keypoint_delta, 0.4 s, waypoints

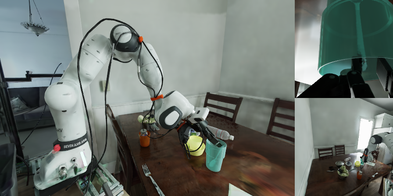R 337 352 526, 69 71 -11, 15 0 99, 26. Camera 485, -1 21 98, 100 3 0

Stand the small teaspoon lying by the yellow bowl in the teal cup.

R496499500501499503500499494
